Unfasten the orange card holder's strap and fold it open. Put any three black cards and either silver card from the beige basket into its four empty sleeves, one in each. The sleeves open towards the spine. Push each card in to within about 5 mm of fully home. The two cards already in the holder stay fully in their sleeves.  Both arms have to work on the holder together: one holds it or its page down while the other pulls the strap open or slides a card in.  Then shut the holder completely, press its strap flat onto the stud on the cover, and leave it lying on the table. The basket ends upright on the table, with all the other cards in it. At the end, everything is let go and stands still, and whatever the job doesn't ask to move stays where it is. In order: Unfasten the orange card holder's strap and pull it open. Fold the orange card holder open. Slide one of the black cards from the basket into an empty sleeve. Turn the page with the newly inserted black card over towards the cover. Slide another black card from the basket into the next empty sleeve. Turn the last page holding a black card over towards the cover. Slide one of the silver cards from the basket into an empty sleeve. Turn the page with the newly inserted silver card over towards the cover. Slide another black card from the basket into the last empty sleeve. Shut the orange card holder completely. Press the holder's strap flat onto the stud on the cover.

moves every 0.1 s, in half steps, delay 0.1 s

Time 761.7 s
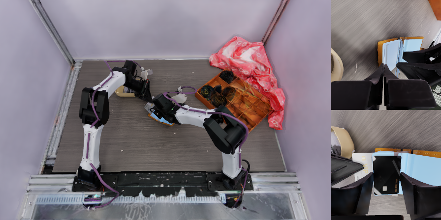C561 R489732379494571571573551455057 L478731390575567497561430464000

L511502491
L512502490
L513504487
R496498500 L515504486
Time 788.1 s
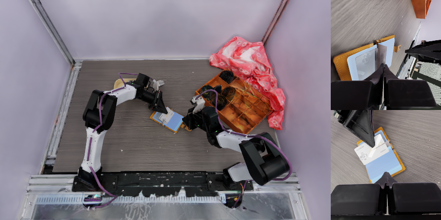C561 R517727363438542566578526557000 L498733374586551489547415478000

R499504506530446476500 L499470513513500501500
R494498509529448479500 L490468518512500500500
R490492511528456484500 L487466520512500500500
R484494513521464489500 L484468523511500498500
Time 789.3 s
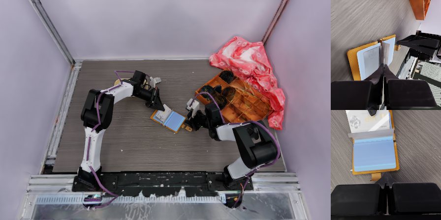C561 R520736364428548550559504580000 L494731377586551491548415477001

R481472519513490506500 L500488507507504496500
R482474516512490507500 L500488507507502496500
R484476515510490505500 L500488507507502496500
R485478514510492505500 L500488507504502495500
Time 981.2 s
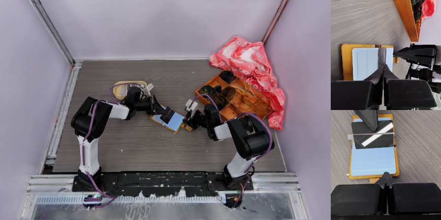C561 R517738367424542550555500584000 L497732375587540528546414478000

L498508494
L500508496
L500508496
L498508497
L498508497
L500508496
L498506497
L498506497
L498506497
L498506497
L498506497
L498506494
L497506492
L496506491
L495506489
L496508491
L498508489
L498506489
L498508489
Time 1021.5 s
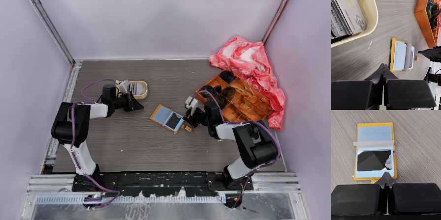C561 R517731367424543549555501584000 L465732384576546546562427472000

R503506498 L503510493499506487500
R502506496 L503506491498506489500
R502506496 L507498493499508491500
R502506496 L507494493500508493500
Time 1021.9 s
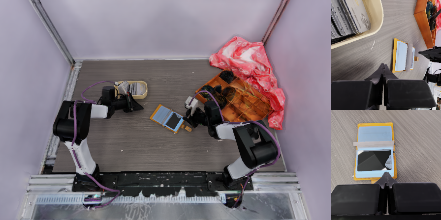C561 R517731367424543549555501584000 L465734384577544547560425473000

R502506496 L506496491498508494500
R501506497 L506498491498508494500
R501506497 L505498492500506496500
R502506496 L502500496
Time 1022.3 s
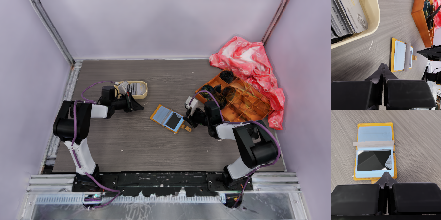C561 R517731367424543549555501584000 L465733383579543545558423472000

R502506496 L501498497
R502506496
R501506497
R501504497
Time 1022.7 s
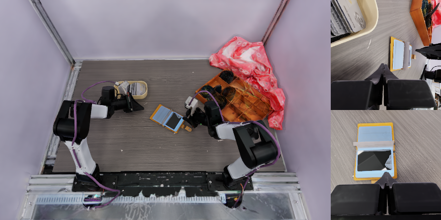C561 R517731367424543549555501584000 L466733383580542544557423471000

R501504497
R502504496
R491502504492516498540
R479498511485530495540
R470492520480542494540
R467484531478552493540
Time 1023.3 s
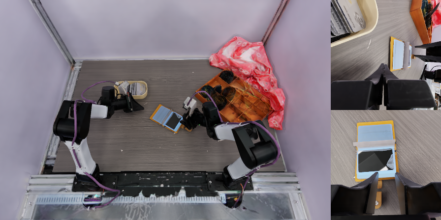C561 R514734365428548551559504580041 L466733383580542544557423471000

R473474546480560494540
R477472549480564491533
R481478544477564491511
R482488538475566490505
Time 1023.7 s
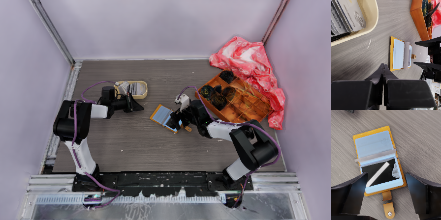C561 R507729369442554561575507565087 L466733383580542544557423472000

R484498534472566490500
R486502530471566488500
R488500529474566489500
R489496526475566487500
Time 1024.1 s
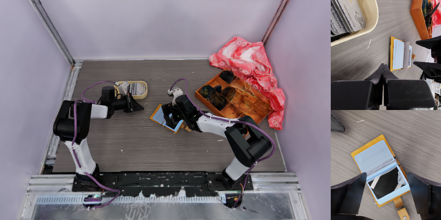C561 R501728373460564566589511544087 L466733383580542544557423472000

R489496524475564487500
R490496521474564486500
R491496520474564486500
R492496517476564485500
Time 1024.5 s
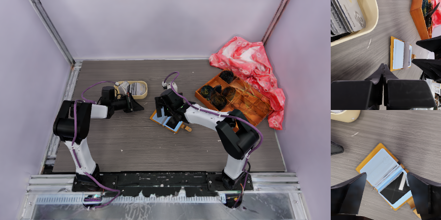C561 R495726377479572566597512519087 L466733383580542544557423472000

R493502512475564483500
R495508508474562481500
R502522503475562480500
R511534498474562479500
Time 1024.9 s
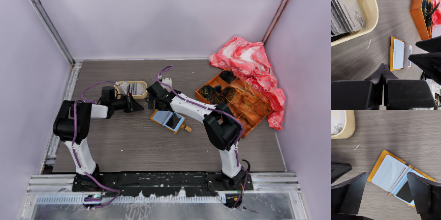C561 R488726381496580560599510493087 L466733383580542544557423471000

R522540490477558479500
R527538487480552480500
R531528485482546480500
R527512490491534482500
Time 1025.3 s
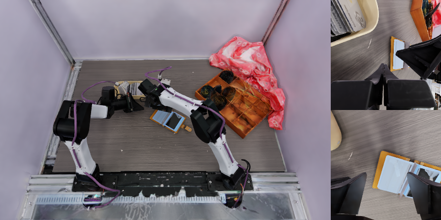C561 R488733381513587548595503470087 L466733383579542544557423471000

R523506495495528484500
R524508494494526483500
R519510497494526483500
R521514499494528483500
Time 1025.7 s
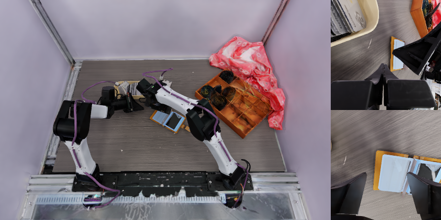C561 R487734381519589542591500460087 L466733383579542544557423471000

R524516494494526483500
R528508491496518483500
R527500494497512485500
R524494496501508487500
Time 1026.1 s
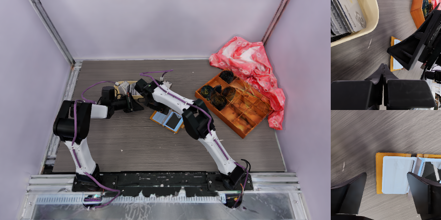C561 R487737380524590537588497452087 L466733383579542544557423471000

R522492500501506487500
R520494501502506489500
R520494501502506489500
R518496502502504489500
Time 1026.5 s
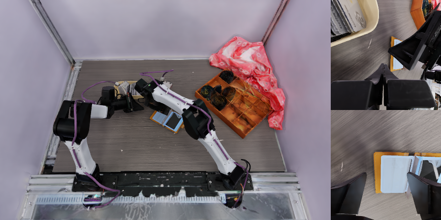C561 R488736380525590537587496451087 L466733383579542544557423471000

R516498502503504491500
R511500502503502493500
R506500501
hold
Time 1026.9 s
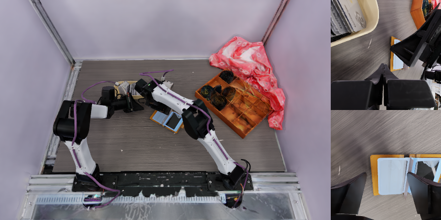C561 R490736381529588537586493449087 L466733383579542544557423471000

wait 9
R499506498
R499510498
R499514498
R502518496
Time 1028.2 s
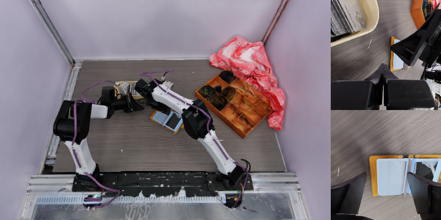C561 R490736381530588537586492449087 L466733383579542544557423471000

R502520496
R502520496
R501516497
R499514498
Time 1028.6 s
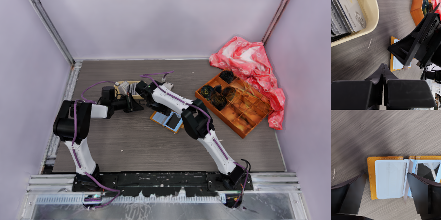C561 R491738380530588537586492449087 L466733383579542544557423471000

R499514498
R499514498
R499514498
R499514498
R499514498
R499514498
R499514498
R499514498
R499514498
R501514497
R501514497
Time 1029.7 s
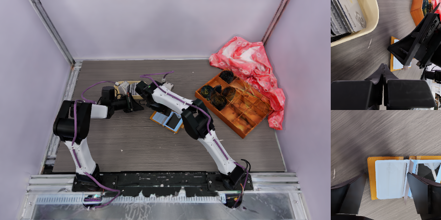C561 R491738380530588538586492449087 L466733383579542544557423471000

R501514497
R501514497
R501514497
R499514498497500499495
R499512498497500499495
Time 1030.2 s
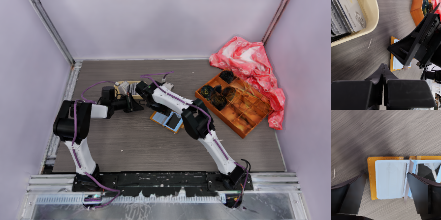C561 R490739380530588538586493449086 L466733383579542544557423471000

R501512497497498499495
R502512496496498498495
R504512495496500498495
R504512495496500498495
